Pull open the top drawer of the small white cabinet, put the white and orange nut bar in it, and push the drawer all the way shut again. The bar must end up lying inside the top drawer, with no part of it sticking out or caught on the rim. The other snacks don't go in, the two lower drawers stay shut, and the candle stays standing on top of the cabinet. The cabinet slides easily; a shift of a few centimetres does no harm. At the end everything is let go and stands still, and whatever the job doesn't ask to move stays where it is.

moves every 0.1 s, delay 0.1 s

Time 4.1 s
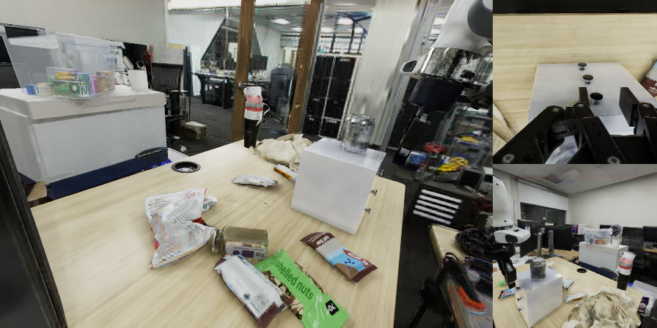C523 R589544370483598497445488417037e648413289

R491530501
R488523503
R486517505
R485510506
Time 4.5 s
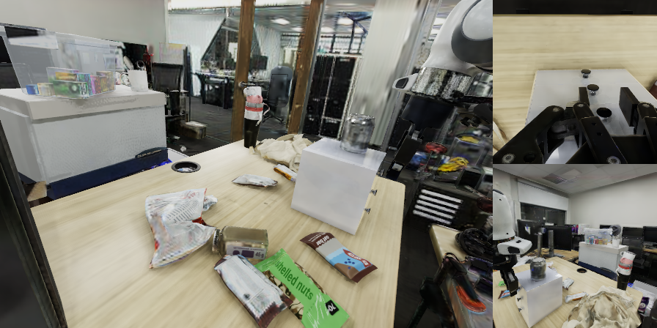C523 R587551371483599496446488417037e643411295

R485504507
R487500507
R489499506
R490498504499501502464
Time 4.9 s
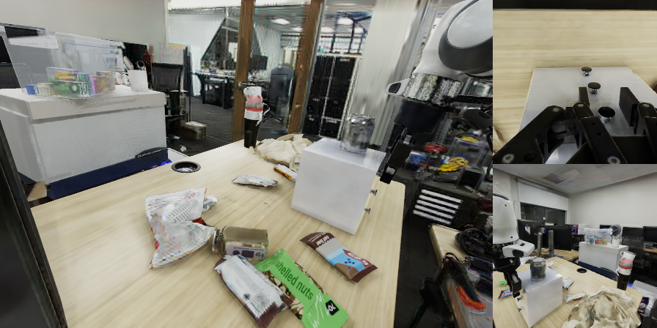C523 R585552372484599496446488417037e640411299

R491498503498501502464
R492498502498501502467
R492498502498501501476
R493498502499501501485
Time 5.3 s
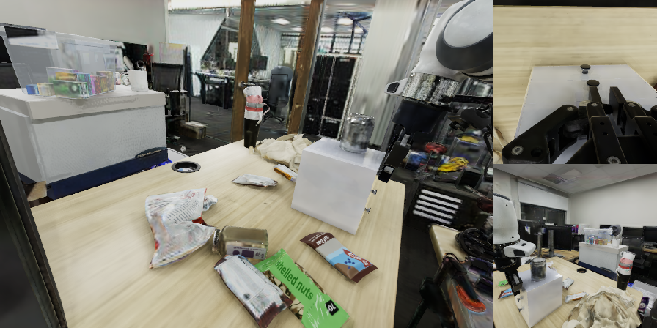C523 R585552372483599496446488417016e639411299

R493498502499501501485
R493498502499501501485
R494498502
R495498502
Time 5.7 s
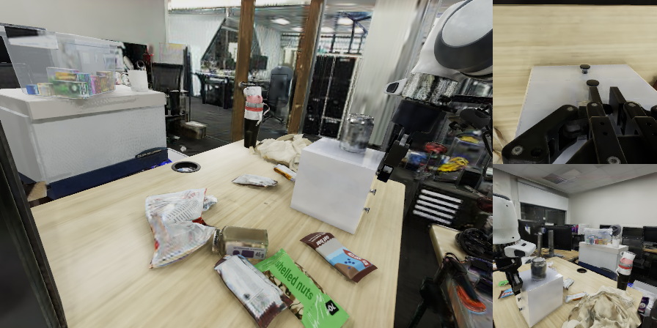C523 R584552373483598496445487417016e639411300

R496498501
R497498501
R507498494499500499490
R516498488498500498490
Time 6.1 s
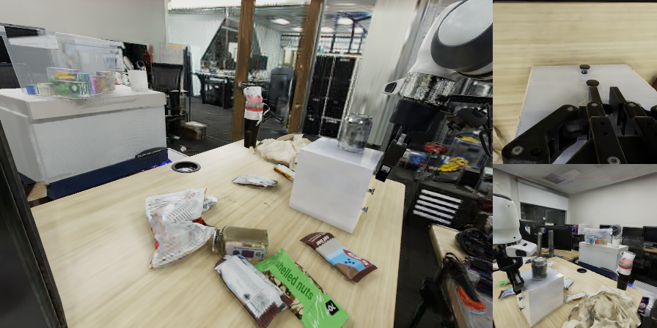C523 R584552373483598496445487417016e639411299

R529498480497500496490
R541498472496500495490
R537498474497501496490
R540498470498502496490
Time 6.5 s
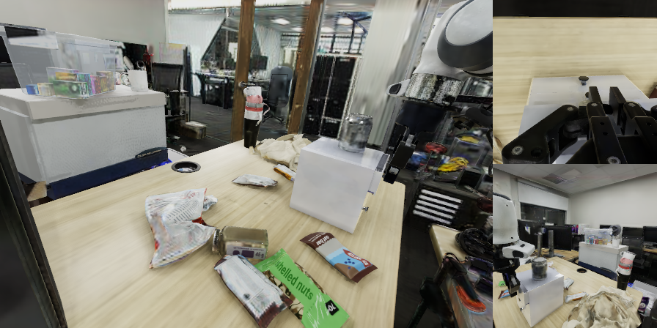C523 R590552369486599492446485417016e641411296

R541497468498502495490
R534497473499502495490
R534497473499502495490
R533497473499502495490
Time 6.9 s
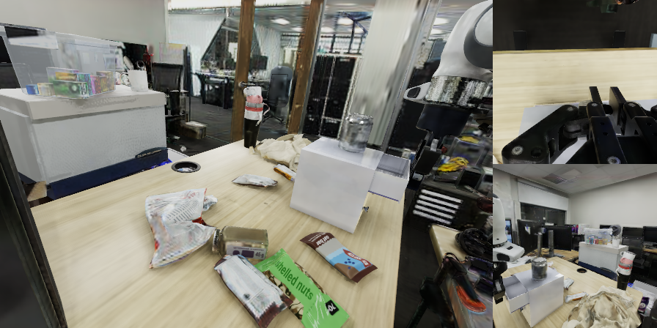C523 R599552363489599489445485418016e646412290

R527497477499502496490
R524497479500502497490
R522497480
R519497482
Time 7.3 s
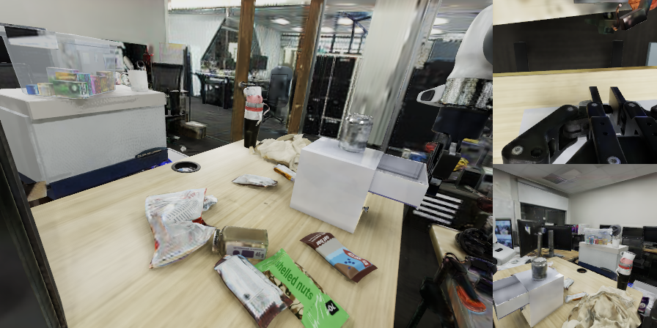C523 R605552359491599487445484418016e649414284

R516497484
R512497487502501499518
R509497489502501498518
R507497491502500498517
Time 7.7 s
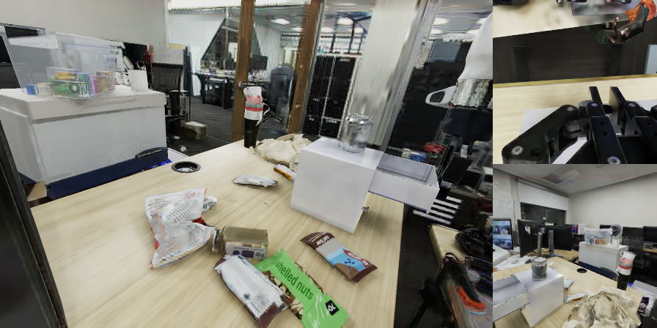C523 R607552357490599487444484419029e651414280

R507498491502500498509
R507500491
R508501491
R506500492
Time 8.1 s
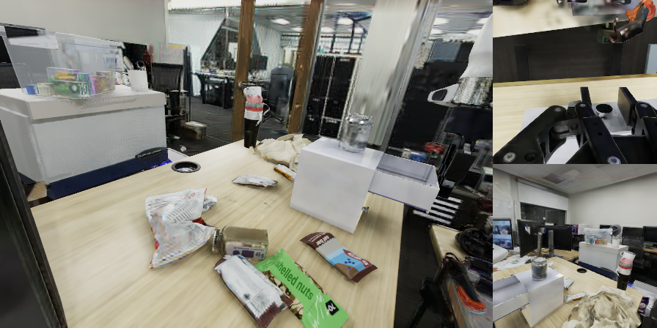C523 R608552356491599488444485418034e652415278

R503499494
R501499497
hold
hold
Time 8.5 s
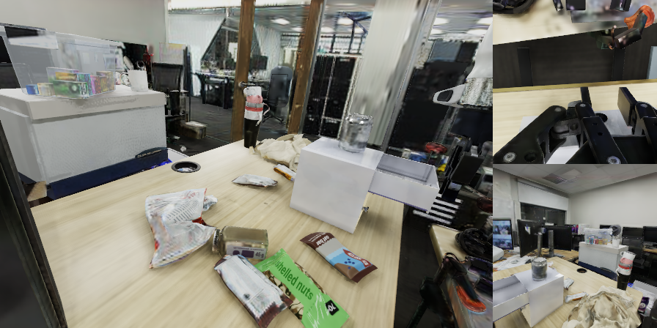C523 R609551355492599489444486419034e653416275

R500495502
R501490503
R502483504
R502477506e515510485
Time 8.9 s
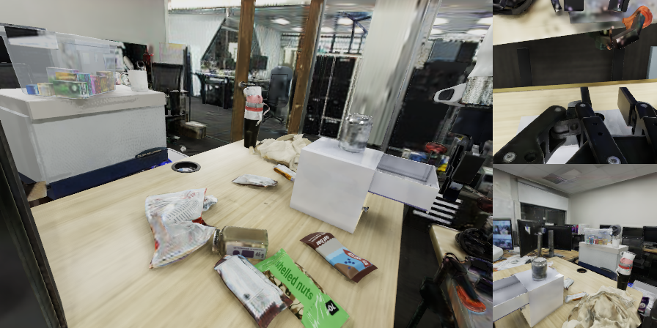C523 R609550354492599488444486419034e654417273

R501480506e513509488
R500486505
R499493504
R499497503
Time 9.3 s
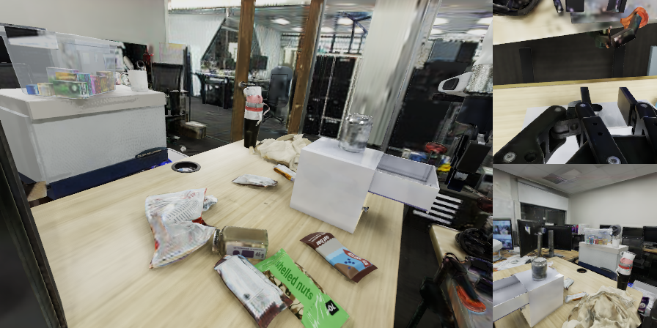C523 R609545355492599489443487419034e656419269

R500499503
R500499503
R500500503
R499500502
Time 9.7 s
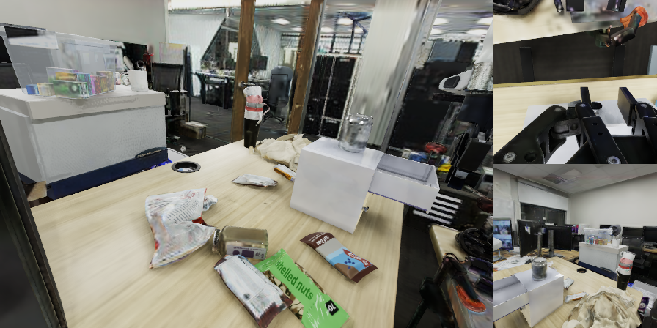C523 R609545356492599489443487419034e657420269

hold
hold
hold
hold
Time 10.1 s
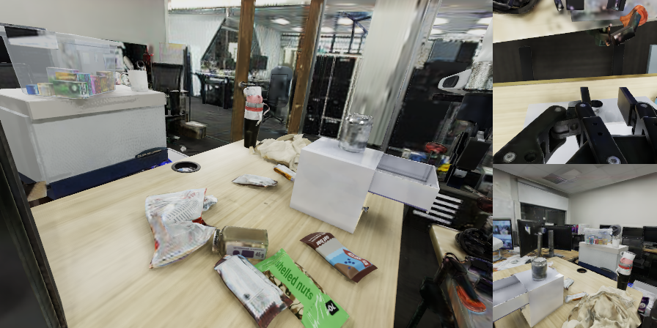C523 R609545356492599489443486419034e657419270

hold
hold
hold
hold
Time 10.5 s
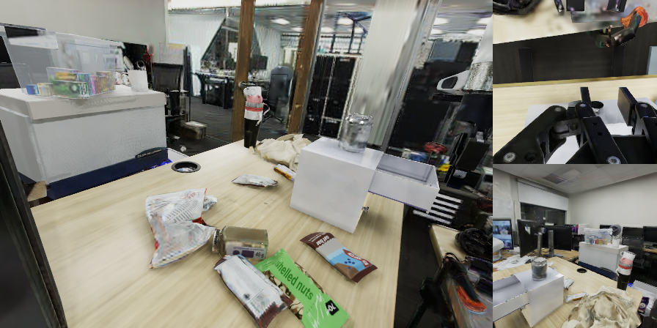C523 R609545356492599488443486419034e657419270

hold
R508496511500501499530
R517492522500503498530
R523487533499505497526
R527485540498505496518
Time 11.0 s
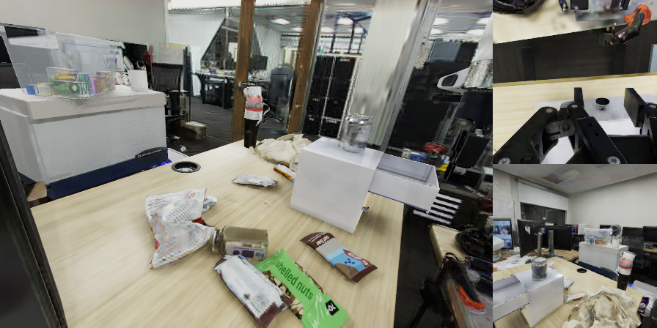C523 R612542362493599489440487421059e655418273

R528485541498505495509
R518487544498504495500
R508490546497504495500
R499493546497504496500
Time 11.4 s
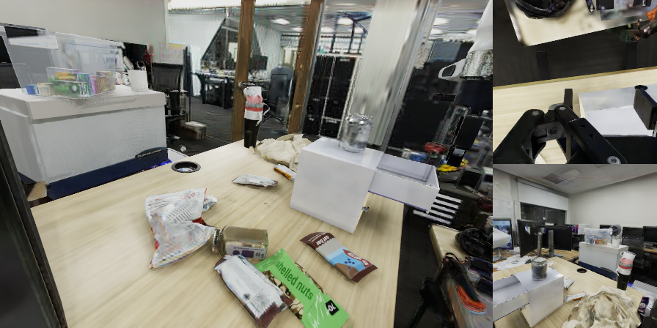C523 R618538374496599490436490424064e650414281

R488497546496505496500
R481501546496505496500
R477503545496505496500
R473506544497506496500
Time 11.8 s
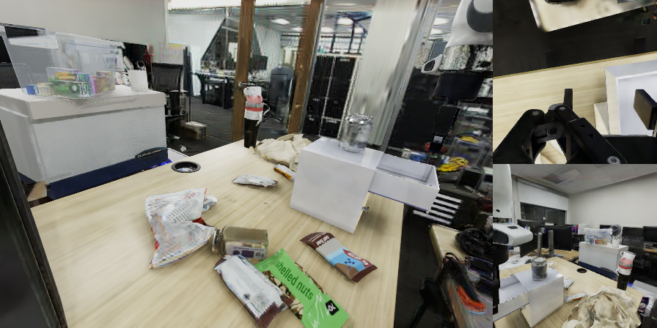C523 R614536387499599488432491427064e641412294

R471508543497507496500
R470510542498507496500
R467511541498507496500
R465512540498507496500
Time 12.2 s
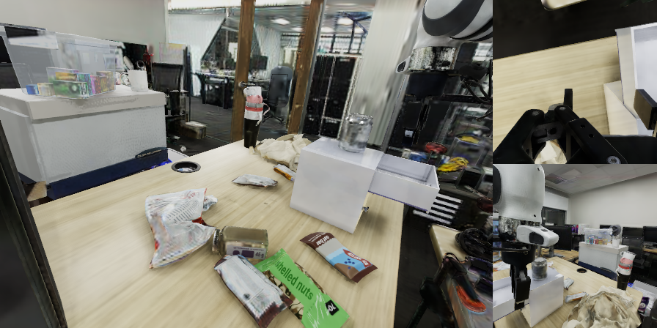C523 R606538397502599487429492430064e630411306

R464513539498507496500
R463514537498507496500
R461514535497507496500
R461515533497508496500
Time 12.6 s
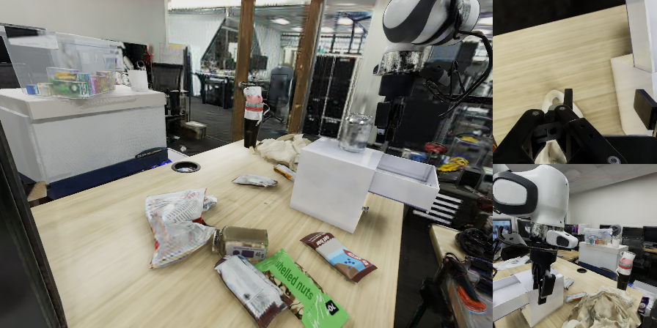C523 R597541407505599487426495433064e616414316

R460515532497508497500
R459516531498507497500
R459516530498507498500
R458517529498507498500
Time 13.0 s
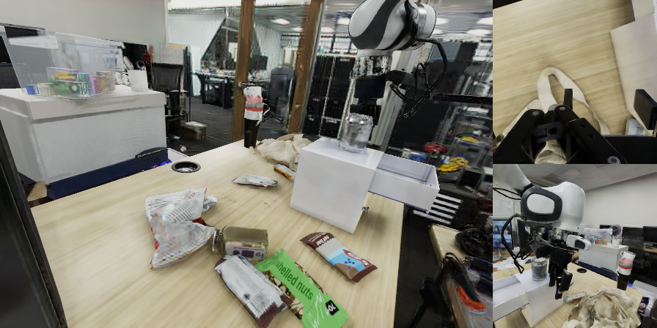C523 R585544416508599486423497436064e604420324

R457518528497507499500
R457518527497507499500
R456519526497507499500
R455520526498507499500
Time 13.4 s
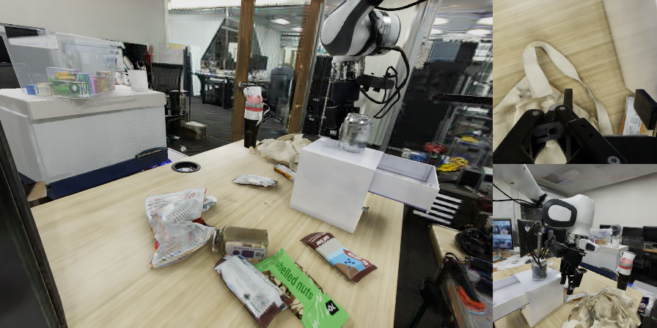C523 R574548423510598484421499439064e594427331

R456520525498506499500
R455521523498506500500
R455522522498506500500
R456522521497507501500
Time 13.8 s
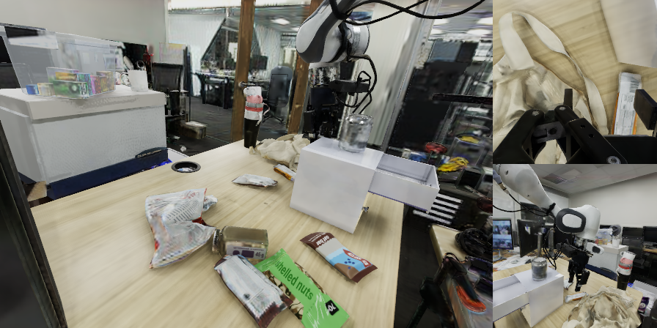C523 R561554428513598484419501441064e586436337

R457523518497507501500
R461522516497506501500
R467520514498506502500
R472517512498506502500
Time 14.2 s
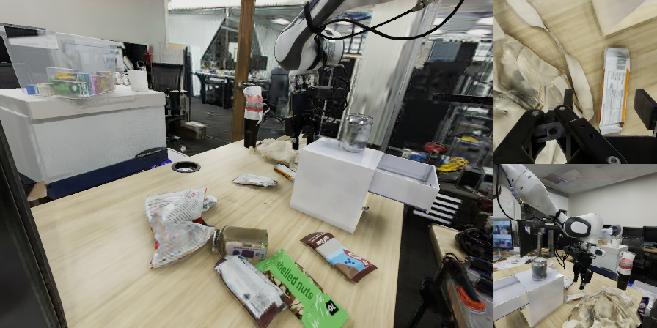C523 R549561432515598484418503443064e580445341

R477513510498506503500
R484508508498505503500
R487507507498505503500
R489507506497505503500
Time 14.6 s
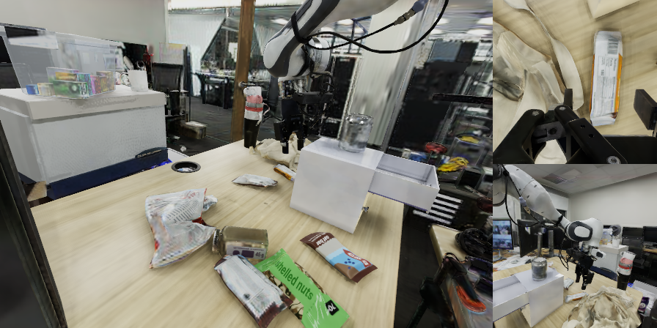C523 R545563433516597484418504443064e578450343

R489507505497505504500
R490508505497505504500
R490508504498505504500
R490508504498505504500
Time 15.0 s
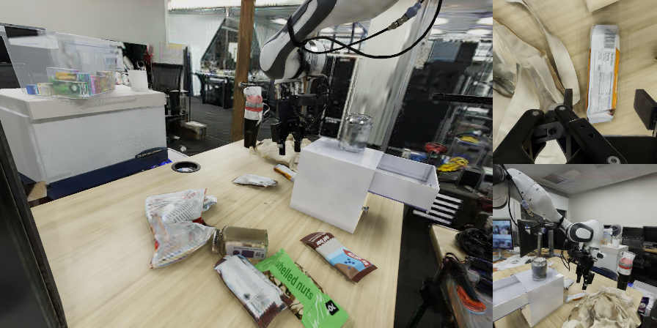C523 R543566434516597483417504444064e577452345

R490507503498505504500
R492505503498505504500
R494503504498504504500
R496501504498504504500
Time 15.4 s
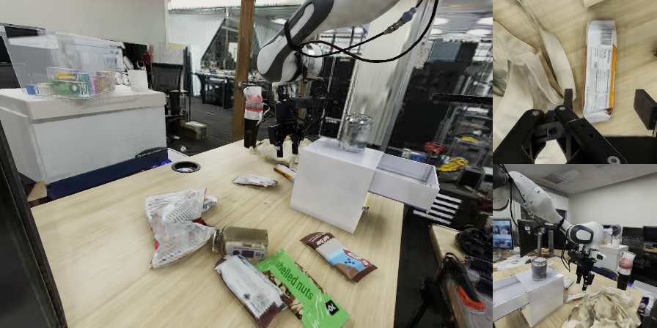C523 R541567434516597483417504444064e576454345

R496500503498504504500
R496500503498504504500
R497500503498504504500
R498500503498504503500
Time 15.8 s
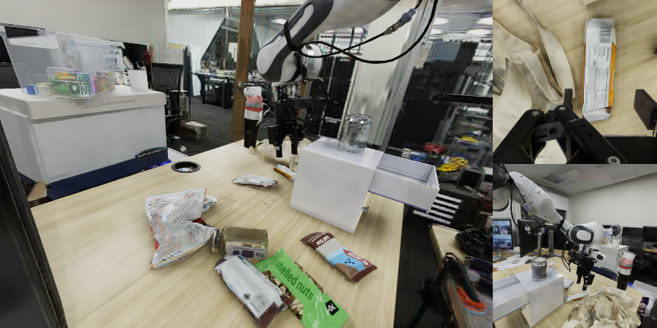C523 R541567434514597483416502445064e577454346

R499500502498503502500
hold
R498501499
R498501499
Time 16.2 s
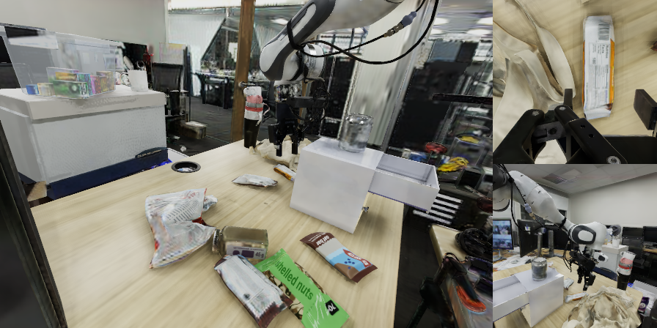C523 R541567435511597480415499448064e578455347

R499501498
R500500499
hold
hold
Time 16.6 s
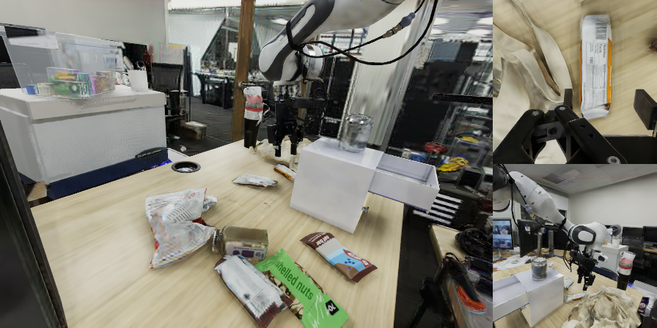C523 R540567435511597480415499448064e578455347

hold
R505502493497500497491
R509506487494499495491
R513512482491499493494
R516518481490499492500
R515523486493499493500
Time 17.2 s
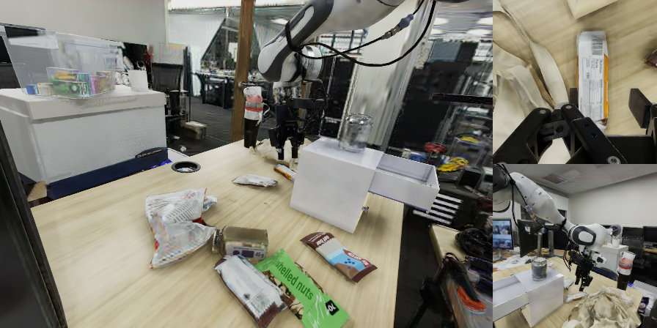C523 R542569429516595472415498448055e577457348

R513526492496499495500
R511526495499499497500
R509525496
R507520498
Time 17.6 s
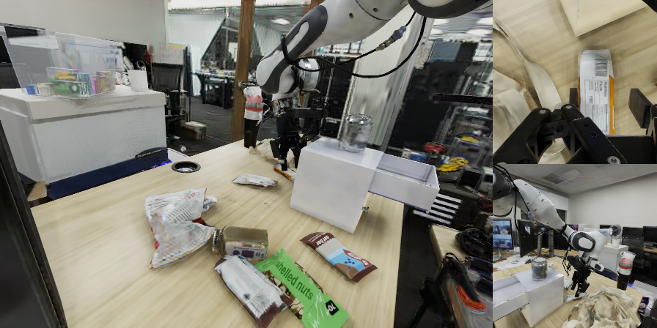C523 R545577425520592467415499448055e576461349

R505517499
R504512500
R504508500
R503505501502499501460
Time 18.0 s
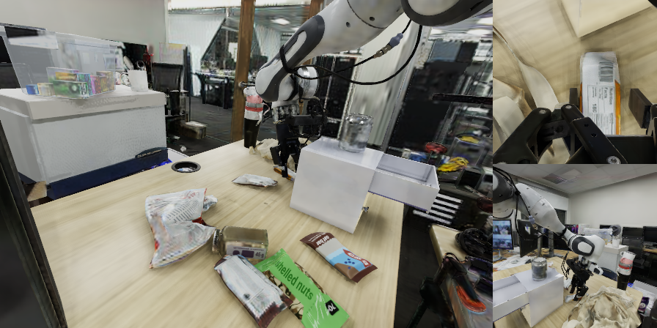C523 R546581424520592467415500447055e575462350

R503503501502499501460
R502503501502499501460
R502503501502499501460
R502503501502499501464
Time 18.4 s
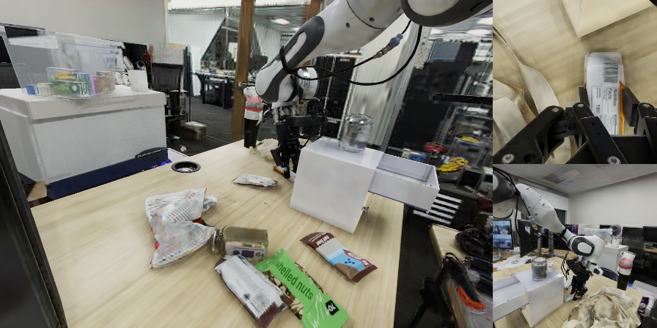C523 R546581424520592467415500447037e575462350

R503503501502499501464
R503503501501499501464
R503503500
R503503500
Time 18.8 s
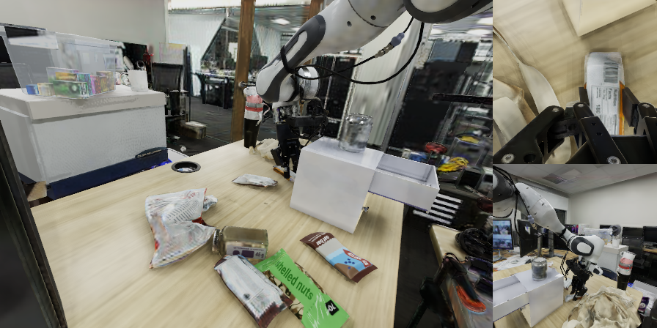C523 R546581425519593469415500447037e576461349

R503503500
R503503500
R502488504500500500490
R500474507
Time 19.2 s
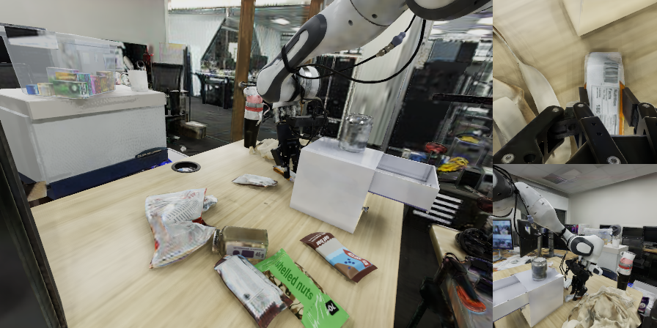C523 R546581425519593469415500447037e576460349

R502453513500505499490
R504433517499510499490
R512420519498516499490
R520415519498519499490
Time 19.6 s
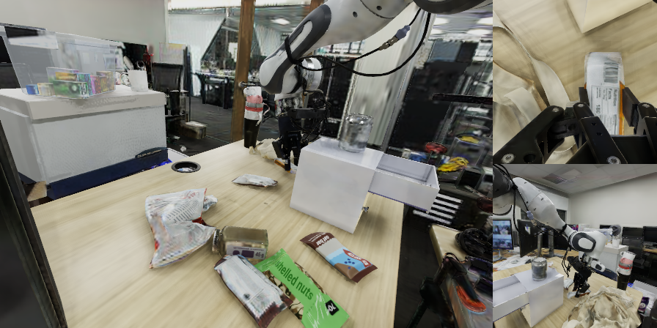C523 R548567430516594469411500455037e580456350

R532420515497522499490
R539426509497524499490
R547436498497525499490
R551444488496525500490
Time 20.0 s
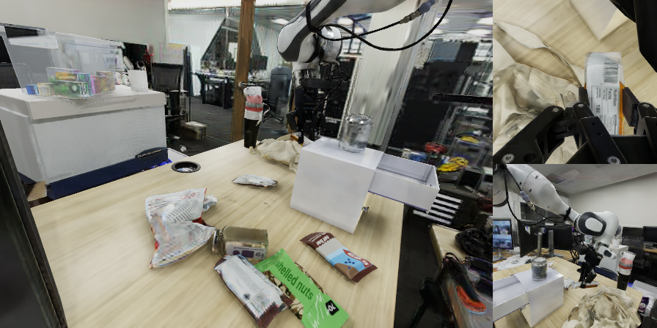C523 R559550436511594468404502472037e586448349

R547455476496523501490
R542462468496521502490
R536467464496519503490
R531472461497518503490
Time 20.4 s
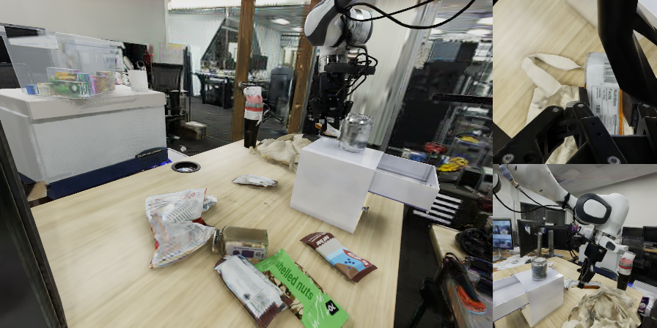C523 R575541433506594465400503491037e593438345

R529476459498517503490
R528478457498517503490
R526480453499516503490
R524481450499516502490
